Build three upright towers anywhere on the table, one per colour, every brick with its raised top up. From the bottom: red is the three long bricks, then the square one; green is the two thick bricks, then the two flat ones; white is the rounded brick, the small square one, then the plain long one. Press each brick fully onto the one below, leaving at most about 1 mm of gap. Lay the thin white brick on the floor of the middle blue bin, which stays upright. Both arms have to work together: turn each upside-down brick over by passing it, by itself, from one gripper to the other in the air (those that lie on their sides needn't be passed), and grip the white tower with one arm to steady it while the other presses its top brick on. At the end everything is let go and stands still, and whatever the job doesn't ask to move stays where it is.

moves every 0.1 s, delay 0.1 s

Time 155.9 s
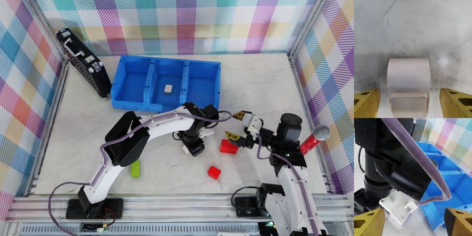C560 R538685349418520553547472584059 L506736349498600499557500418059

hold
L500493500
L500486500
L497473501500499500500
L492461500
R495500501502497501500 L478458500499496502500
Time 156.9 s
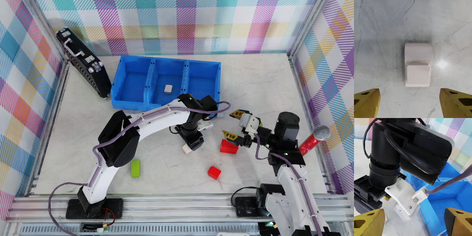C560 R535684349415518549542468585059 L503724352501600501559500419059

R478508501505487504500 L441485506498489503500
R483508499504490504500 L456487504499492502500
R483507497505490504500 L459489506500492500500
R481505497506488504500 L457492506500492499500
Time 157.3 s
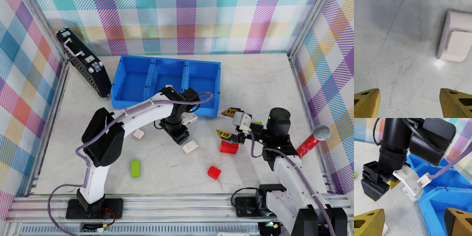C560 R529686351410514540533466588059 L488721355498600499567501426059

R477505497507486505500 L450495508500490499500
R483506496505489504500 L462493510502491498500
R484505495505489504500 L465495511503492497500
R482502494507488504500 L464497511503492497500
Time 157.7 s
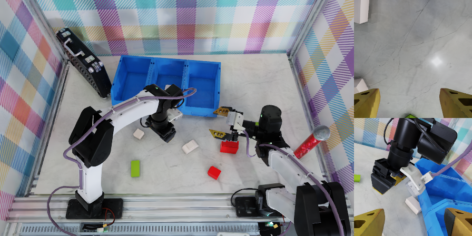C560 R523686352405510531525462589059 L476722357497600497574501432059

R479505495506486504500 L457499510502491497500
R484504496505488504500 L464497510502492497500
R485499496507489504500 L469497509503493497500
R485496497508489504500 L474498507503495497500
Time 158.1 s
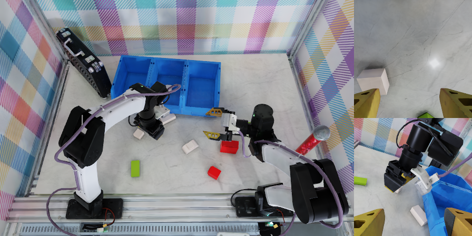C560 R517689352402507520516460590059 L465724360497600497579501439059

R484496497507489504500 L474499505503495497500
R487497498506491503500 L475498506502495497500
R490497498505492503500 L479497505503495497500
R493497497504494502500 L485495503503496497500
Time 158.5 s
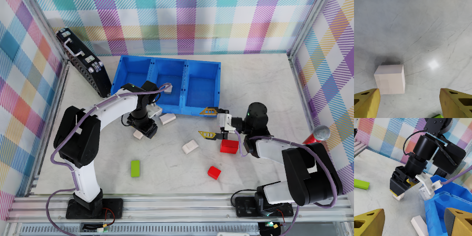C560 R512688352401503511508454588059 L457726363498600498582501442059

R493499498503494502500 L488497500502497497500
R493501497502494502500 L490497501502497497500
R492502498502494502500 L490499500502497498500
R492503498501494502500 L490500500502497498500
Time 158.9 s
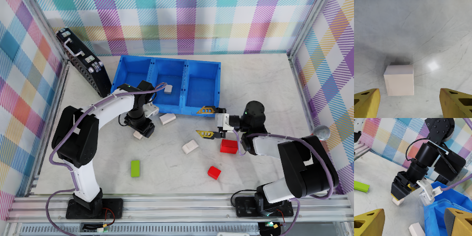C560 R510688352400501506505451587059 L455727363498600499582501443059

R492501498502494502500 L489501500501497498500
R494501498501495501500 L490500500501497498500
R496501497501496501500 L491498500501497498500
R498502497 L493497498501498498500
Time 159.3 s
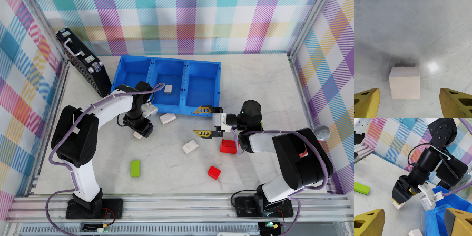C560 R508688353400500502502449586059 L454728364498600499583501444059

R499504497 L494497497
R500505498 L494497497
R500505498 L494496497501498498500
R500504498 L495495498
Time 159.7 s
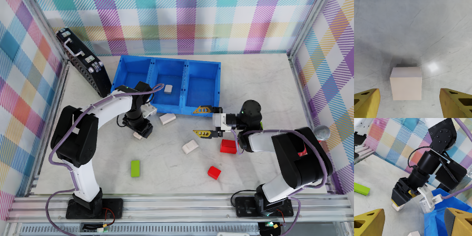C560 R508688352400499500501448585059 L453729364498600499583501445059

R500503498 L498494499
R500502499 L501496500
R500503499
R500503499 L501502499
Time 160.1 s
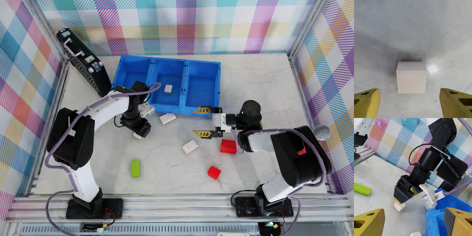C560 R508688352400499500500449586059 L452727364499600501584501446059

R500502499 L501502499
R500502499 L501501499
R501502499
R501502499
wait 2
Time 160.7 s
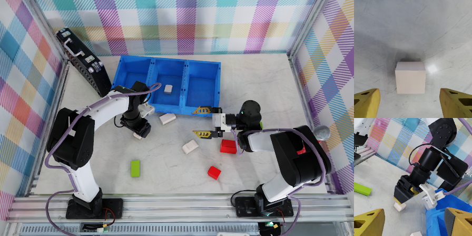C560 R507688352400499500500449586059 L452728364500600501584501446059

hold
hold
hold
hold
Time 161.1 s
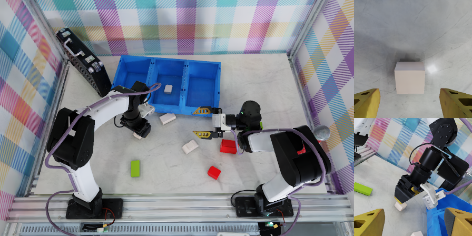C560 R508689352400499500500449586059 L452728364500600501584500446059

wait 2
L500506500
L500511500
L500514500
L500515500
L501515501
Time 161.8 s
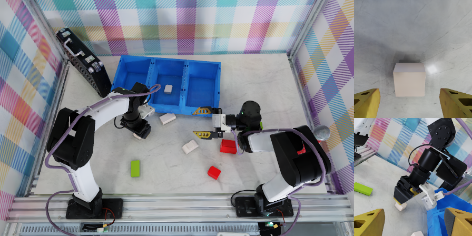C560 R508689352400499500500449586059 L452729363500600501584500446059

L500516501
L500517501
L500517500
L500515500
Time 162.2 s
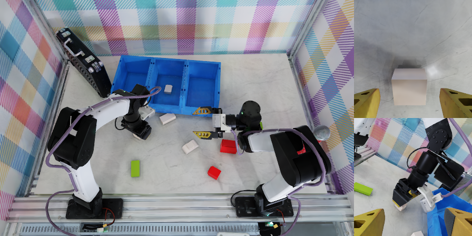C560 R508689352400499500500449586059 L452732364501600502584501446059

L500511500
L500509500
L500508500
L499508499
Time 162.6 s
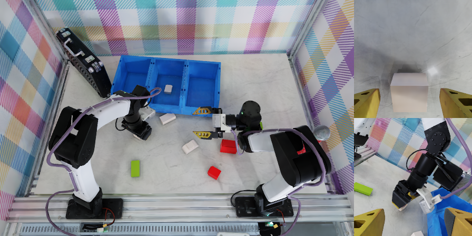C560 R508689352400499499500449586059 L452733364501600502584501446059

L499508499
L499507499
L499504499
hold
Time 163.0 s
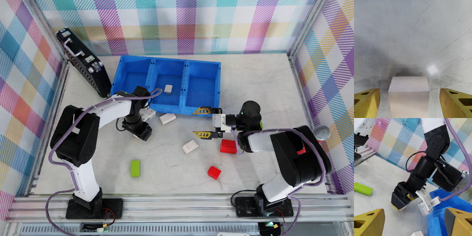C560 R508689352400499499500449586059 L452735364500600501584500446059

hold
hold
hold
L500500500499499500460
L500500500499499500460
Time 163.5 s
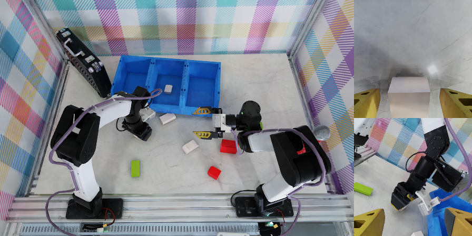C560 R508689352400499499500449586059 L452735364500600501584500446050

L500500500499500500460
L500499500500500500470
L500499500500500500470
L500499500500500500470
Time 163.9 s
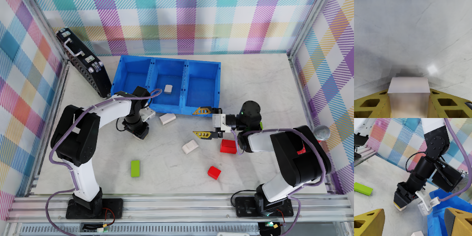C560 R508689352400499499500449586059 L452735364500600501584500446031

R493500500 L500491500
R487500500 L500482500
R482500501 L503469499500500498490
R479499504 L506457499500500495490
R485499509499504500500 L512454497501499487490
R491499512499505500500 L517454493501499481490
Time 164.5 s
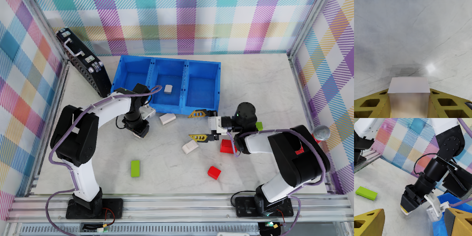C560 R503689348400499495496450586059 L453731364502600499584498446031

R495498513500505500500 L522458490501499476490
R496498512500504500500 L527462490500500473490
R496498511500503500500 L530466489500501471490
R496498511500503500500 L531468488500501470490
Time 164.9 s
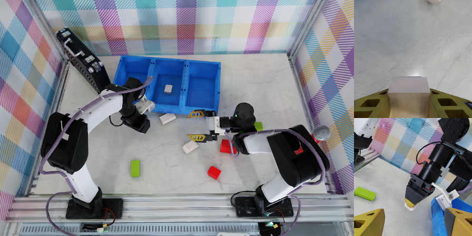C560 R502689349400499497498450586059 L458721363523597499583480448031

R496498509 L532469488501501469490
R498499506 L533467491503501468490
R499500502 L535465494505500467490
L535463496505500466490
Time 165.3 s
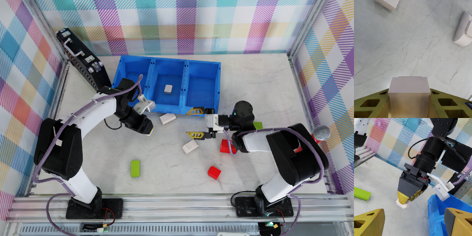C560 R501689351400499499500450586059 L465716358547588495575457450031

L535462497505499466490
L535461498504499466490
L535459498504499466490
L535458498505499465490
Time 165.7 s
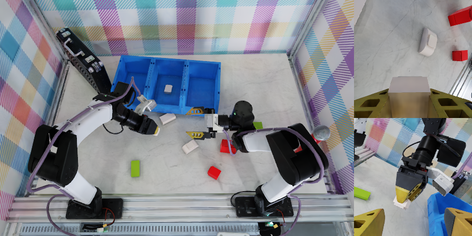C560 R501689352400499500500450587059 L473711355570572496561438451031

L534456498505499465490
L534454497506499464490
L534451499507499464490
L534450498507501465490
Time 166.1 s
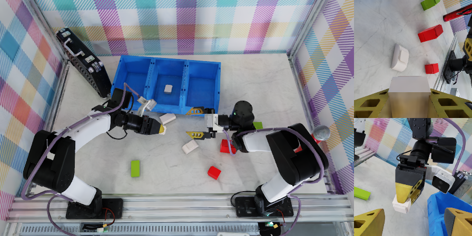C560 R501689352400499500500450587059 L480706354587550500545422456030

L529453498508502472490
L525452499510503474490
L522455498510502476490
L520460495509503478490
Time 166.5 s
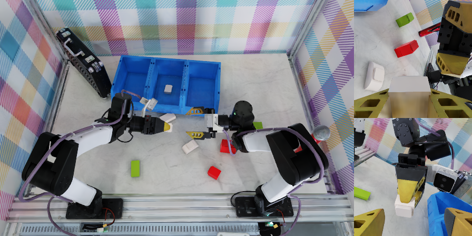C560 R501689352400499500500450587059 L487700354596528503527414457030

L518465494508503481490
L514470495507503485490
L512471494507502487490
L512473493507502487490
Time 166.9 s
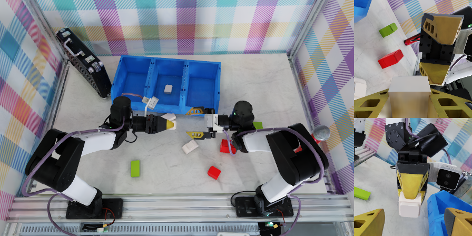C560 R501689352400499500500450587059 L490696354599515504515412456031

L512476492506502487490
L512477493506502487490
L509477494506501489490
L507477494507501491490
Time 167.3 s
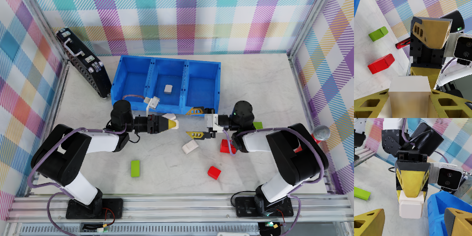C560 R501689352400499500500450587059 L493693353600506503506410456031

L505480495507500493490
L504484495506500495490
L504488495505500496490
L504489495504500497490
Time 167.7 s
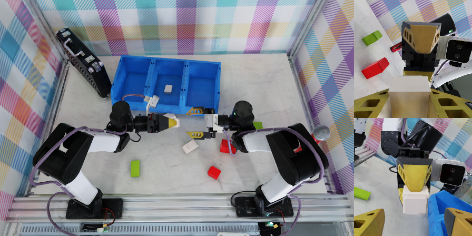C560 R501689352400499500500450587059 L494691353600503502504411454031

L503489496504500497490
L501491499504500498490
L500492500504499498490
L500494501503499499490
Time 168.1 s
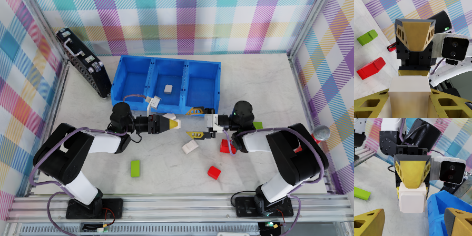C560 R501689352400499500500450587059 L495690352600501501501412452031

L500495501
L500496500
L500497500
hold
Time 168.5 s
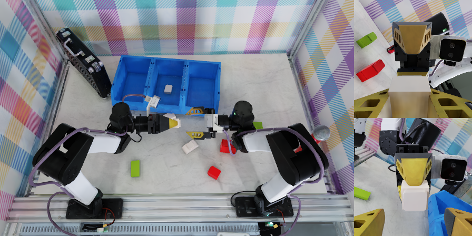C560 R501689352400499500500450587059 L494688352600500502501413451031

hold
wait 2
R494500500
R487499501
R489500501
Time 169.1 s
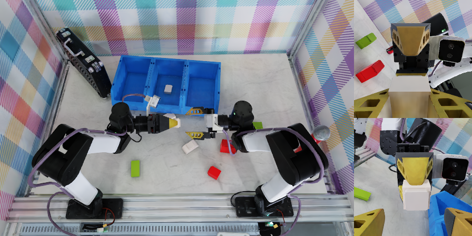C560 R500688351400499498499450586059 L494688352600500502501413450031

R490501504
R491502505499503499500
R489502505
R493502506498503499500
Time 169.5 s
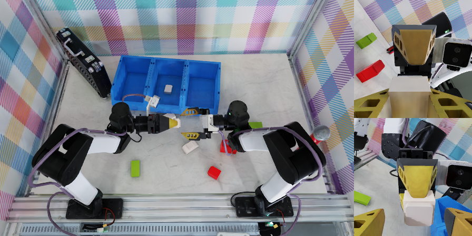C560 R497688350400499496497448586059 L494688352600500502501413450031

R494504506497503499500
R494505506497503499500
R491505505497502499500
R491503505498502499500
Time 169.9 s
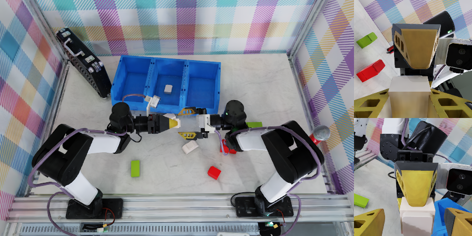C560 R494688350400499496497448585059 L494689352600501502501413451031

R494503506498503499500
R497503505498503499500
R499504505497503499500
R500505505497503499500
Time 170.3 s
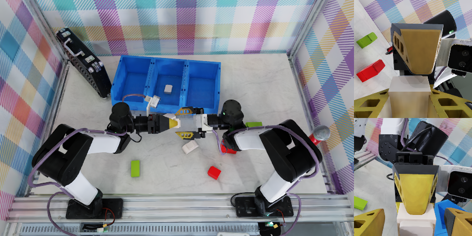C560 R492687351400498496497448585059 L494689352600501502501413451031

R500505505498503499500
R500504504498502499500
R500503503
R500502502
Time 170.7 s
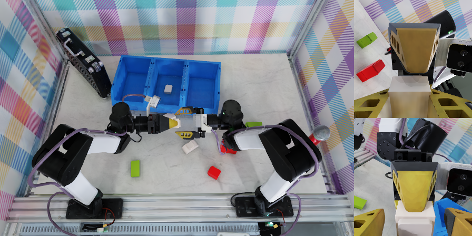C560 R492688351400499497498449586059 L494689352600501502501413451031

R500502501
hold
hold
hold
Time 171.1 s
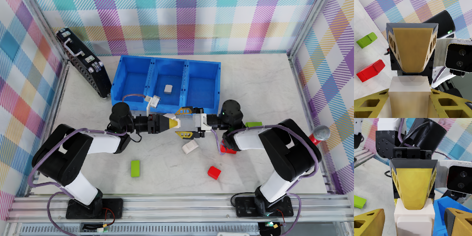C560 R492688352400499498499449586059 L494689352600501502501413451031

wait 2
R500500500500500500460
R500500500500500500460
R500500500500500500460
R500500500500500500471
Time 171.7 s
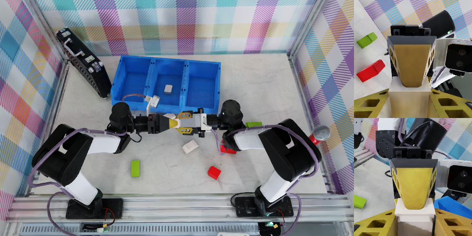C560 R492688352400499498499450586030 L494689352600501502501413451031

R500500500500500500471
R500500500500500500471
L500499500500500499523
L500499500500500499523
L500499500500500500521
